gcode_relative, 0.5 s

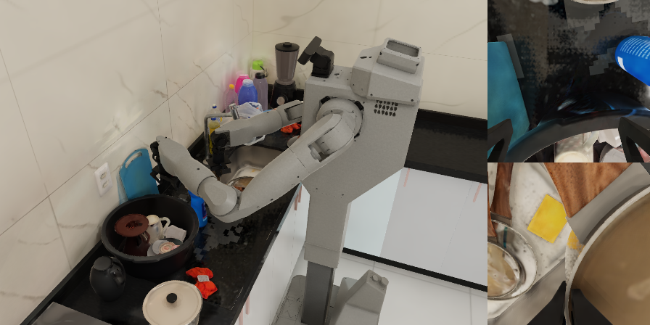R 548 -32 275, 1 4 -100, 70 71 4, 3. L 670 210 361, -2 -9 -100, -98 18 0, 89. Camera -195 1475 1504, 31 -76 -56, -93 -38 0

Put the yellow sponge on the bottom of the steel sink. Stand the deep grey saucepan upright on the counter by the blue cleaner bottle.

T1 G91 G1 X44.6 Y43.2 Z-9.7 A-0.2 B0.2 C8.9 S0.0
T2 G91 G1 X-1.7 Y66.8 Z1.6 A1.1 B0.2 C-3.2 S89.9
